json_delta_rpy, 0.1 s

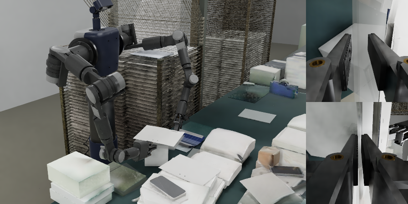R 414 -204 128, 13 94 -30, 4 30 95, 4. L 478 -19 130, 0 -75 -66, -2 -66 75, 19. Camera 943 -1677 951, -32 88 -34, 94 34 0

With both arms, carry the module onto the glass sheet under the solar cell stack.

{"right": {"grip": 0.00}, "left": {"position": {"x": -0.1, "y": -0.4, "z": -0.1}, "rotation": {"roll": 0.1, "pitch": -0.1, "yaw": 0.1}, "grip": 0.19}}
